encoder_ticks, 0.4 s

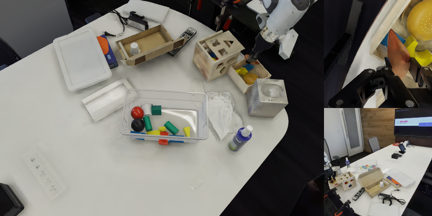R joints 65 40 -12 -133 2 166 124, 299 344 84, 2 -15 -99, 95 31 -3, 33. Camera 1058 588 941, -31 -34 -89, -74 67 0
2793,2507,1912,529,2072,3934,3456,33

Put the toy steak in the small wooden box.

2790,2539,1916,537,2074,3985,3456,0
